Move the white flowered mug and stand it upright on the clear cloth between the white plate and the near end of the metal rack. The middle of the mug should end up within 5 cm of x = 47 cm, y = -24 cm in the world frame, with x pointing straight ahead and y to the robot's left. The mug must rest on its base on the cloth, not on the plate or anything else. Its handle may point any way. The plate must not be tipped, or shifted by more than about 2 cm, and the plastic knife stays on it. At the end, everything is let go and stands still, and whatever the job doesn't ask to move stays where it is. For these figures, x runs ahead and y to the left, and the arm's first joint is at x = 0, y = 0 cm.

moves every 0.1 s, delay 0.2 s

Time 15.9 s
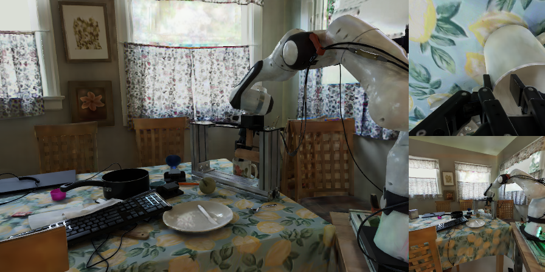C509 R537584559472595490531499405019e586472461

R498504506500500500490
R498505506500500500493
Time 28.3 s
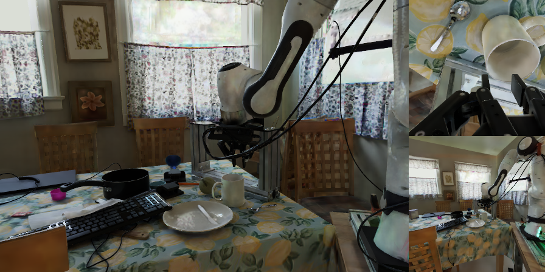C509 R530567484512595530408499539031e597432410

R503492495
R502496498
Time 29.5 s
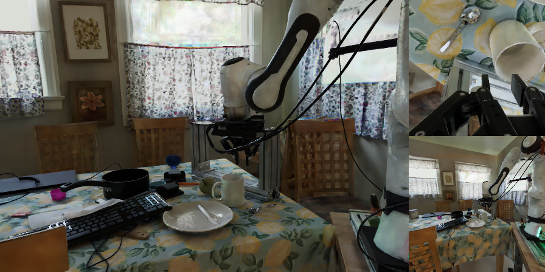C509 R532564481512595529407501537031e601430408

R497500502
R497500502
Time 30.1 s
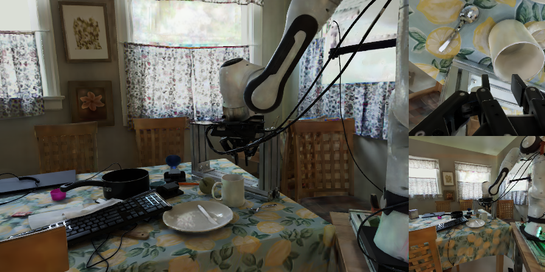C509 R531564481512595529407501537031e600431408

hold
hold
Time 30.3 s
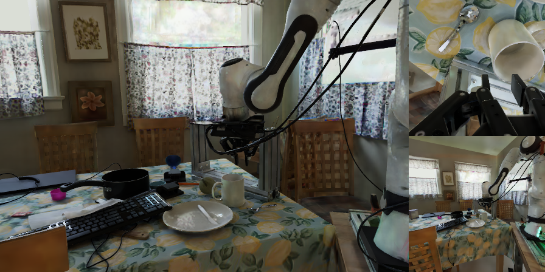C509 R531564481512595529407501537031e600431408

hold
hold
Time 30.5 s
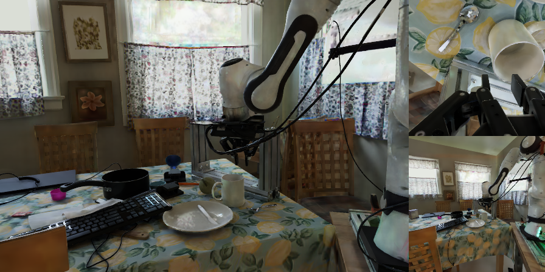C509 R531564481512595529407501537031e600431408

hold
hold
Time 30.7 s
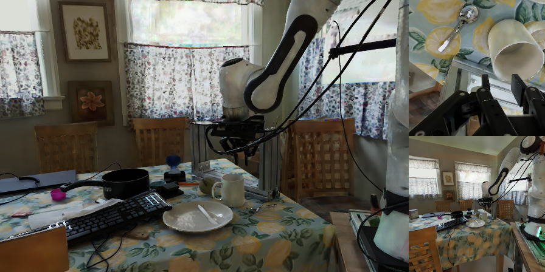C509 R531564482512595529407500537031e600431408

hold
hold
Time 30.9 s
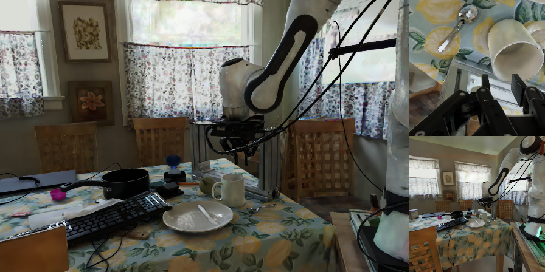C509 R531564482512595529407500537031e600431408

hold
hold
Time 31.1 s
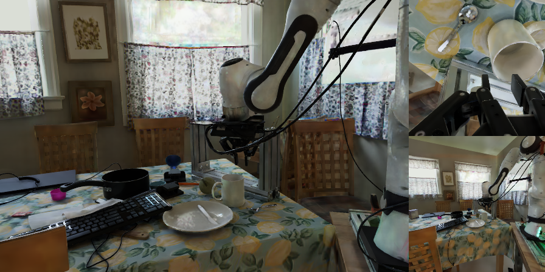C509 R531564482512595529407500537031e600431408

hold
hold
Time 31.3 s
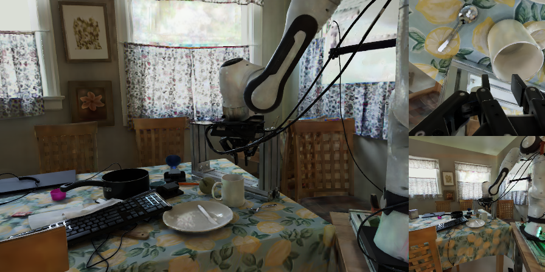C509 R531564482512595529407500537031e600431408

done
